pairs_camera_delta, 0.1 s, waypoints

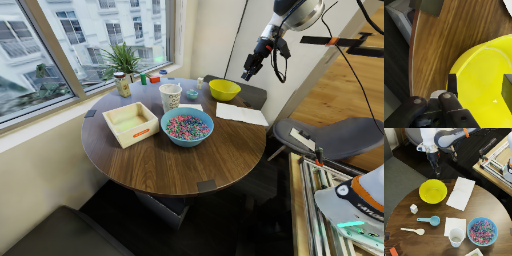R 282 -264 635, -41 79 45, -72 2 -69, 44. Camera 324, 10 -74 -67

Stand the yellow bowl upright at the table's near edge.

position x=-7 y=-39 z=+47 rotation rx=-2.0 ry=-0.9 rz=+1.6 grip=-1
